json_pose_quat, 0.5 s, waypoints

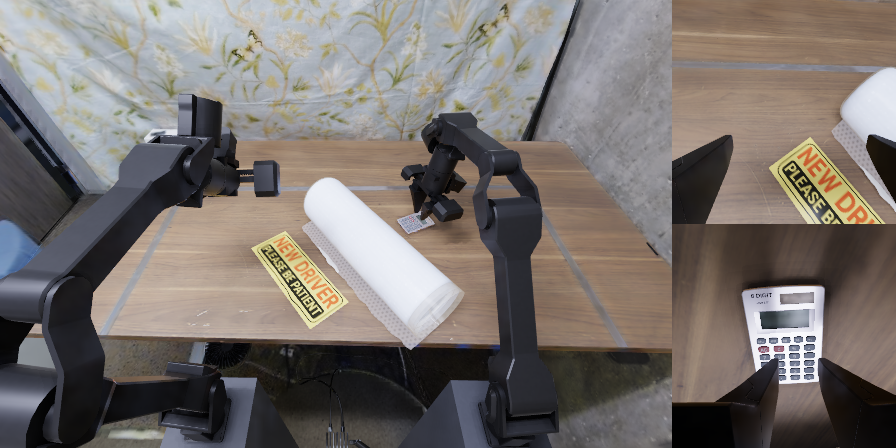R 458 -181 47, -4 15 -99, -92 -38 -2, 24. L 357 222 227, 72 -2 -69, 1 -100 4, 86. Camera -121 20 623, 68 2 -73, 2 -100 -1
{"right": {"position": [0.458, -0.181, 0.047], "rotation": [0.050, -0.829, 0.554, 0.060], "gripper": 0.024}, "left": {"position": [0.357, 0.222, 0.227], "rotation": [0.016, 0.920, 0.011, 0.391], "gripper": 0.086}}

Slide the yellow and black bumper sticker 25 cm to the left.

{"right": {"rotation": [0.048, -0.829, 0.555, 0.059], "gripper": 0.026}, "left": {"position": [0.305, 0.130, 0.056], "rotation": [0.005, 0.954, 0.008, 0.300]}}
